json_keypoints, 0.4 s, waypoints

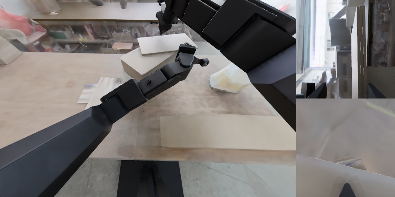R 799 -53 302, 45 22 -87, 43 -90 -1, 0. L 654 -167 289, 96 -28 0, 0 0 -100, 40. Base. Camera 218 24 526, 50 0 -86, 0 -100 0
{"right": {"points": [745.4, -79.7, 406.0, 795.0, -44.2, 302.2, 803.6, -62.3, 302.0]}, "left": {"points": [538.7, -132.9, 289.3, 653.9, -166.6, 259.0, 653.9, -166.8, 319.3]}, "base": [0.0, 0.0, 0.000]}

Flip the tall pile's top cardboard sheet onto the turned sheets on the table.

{"right": {"points": [745.4, -79.7, 406.0, 794.9, -44.1, 302.1, 803.5, -62.1, 302.0]}, "left": {"points": [538.5, -133.1, 289.5, 653.7, -167.0, 261.6, 653.6, -167.0, 317.8]}}
